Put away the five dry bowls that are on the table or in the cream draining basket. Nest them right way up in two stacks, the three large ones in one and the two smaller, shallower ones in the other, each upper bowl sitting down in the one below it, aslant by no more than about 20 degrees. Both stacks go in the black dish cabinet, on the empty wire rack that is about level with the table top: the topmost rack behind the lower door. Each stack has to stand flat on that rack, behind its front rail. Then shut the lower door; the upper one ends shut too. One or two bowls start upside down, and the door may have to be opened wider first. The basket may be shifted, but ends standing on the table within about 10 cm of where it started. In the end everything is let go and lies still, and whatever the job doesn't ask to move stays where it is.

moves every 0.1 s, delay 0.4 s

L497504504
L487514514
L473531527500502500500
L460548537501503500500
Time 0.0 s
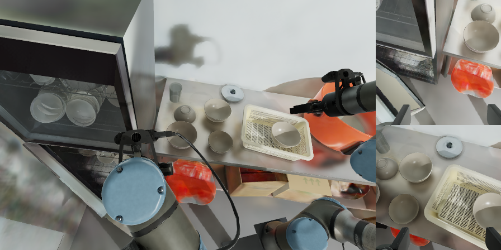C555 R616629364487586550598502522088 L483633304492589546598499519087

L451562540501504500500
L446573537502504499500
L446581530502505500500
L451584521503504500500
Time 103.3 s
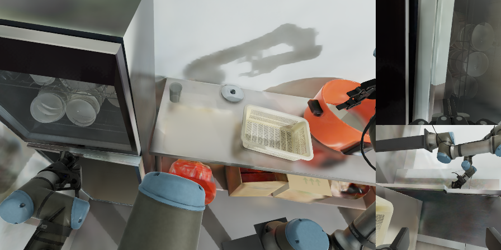C555 R665630379410533471469406490088 L406695335500568574500574432001

L500500503501501500500
L501500503
L501499503
L501500503
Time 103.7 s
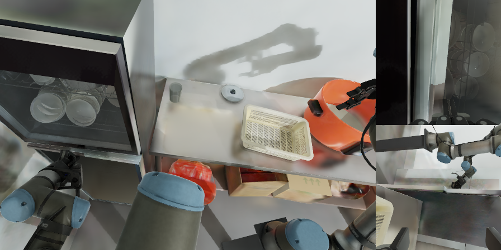C555 R665630379410533471469406490088 L406695336500568574500574432001

L501500502
L501499502
L500500500
L500500500
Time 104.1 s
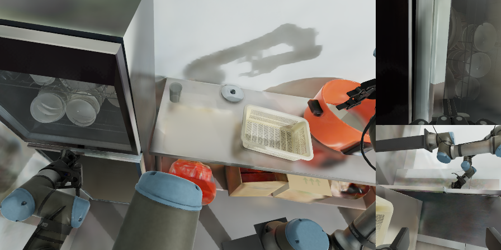C555 R665630379410533471469406490088 L406696337501567574500574433000

L499499495
L500499493
L499499492
L500500496
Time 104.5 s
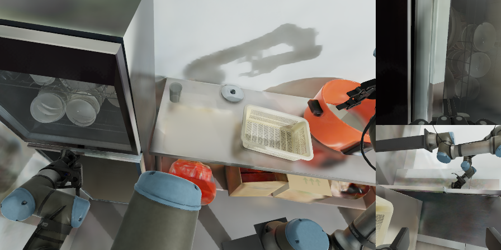C555 R665630379410533471469406490088 L405696336501567574500574433001

hold
hold
hold
L501496496
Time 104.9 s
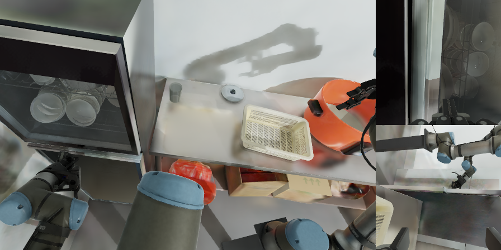C555 R665630379410533471469406490088 L405695335501567574500574433001

L501492491
L500489488500500500540
L499489488500500500540
L499488489500500501540
L499488489500500501540
L499488488500500501540
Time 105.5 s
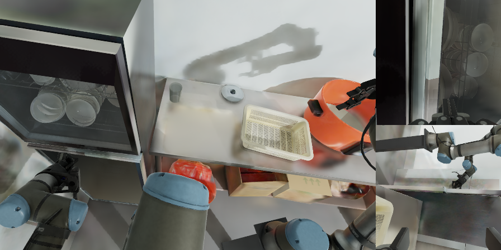C555 R665630379410533471469406490088 L406693332501567574500574433002

L498488488500500500540
L499488488500500500532
L499488489500500500519
L499488488500500501506
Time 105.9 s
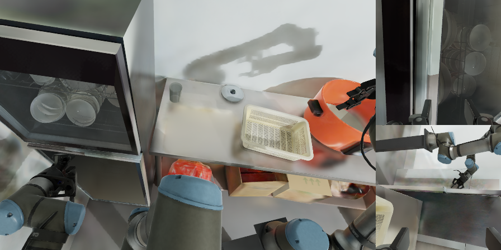C555 R665630379410533471469406490088 L406690328501567574500574433055

L498488488
L499492492
L499496497
hold
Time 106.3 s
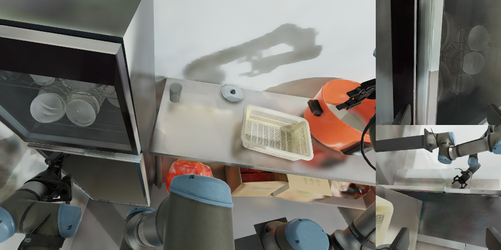C555 R665630379410533471469406490088 L406686323501567574500574433087

hold
hold
hold
hold
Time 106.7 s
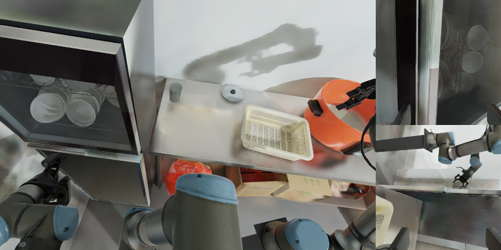C555 R665630379410533471469406490088 L405684321501567574499574433087

hold
hold
hold
hold
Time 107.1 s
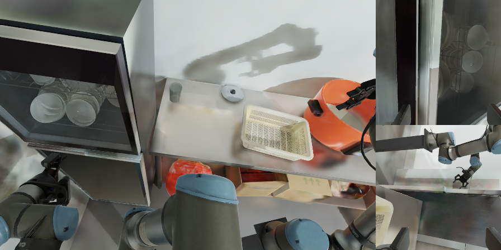C555 R665630379410533471469406490088 L405684321500567574499574433087

hold
hold
hold
hold
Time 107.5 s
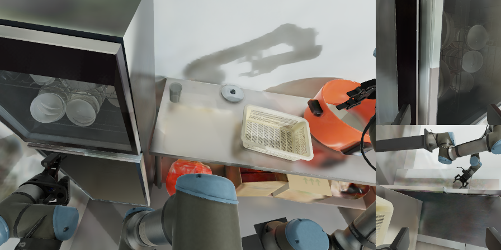C555 R665630379410533471469406490088 L405684321500567574499574433087

done
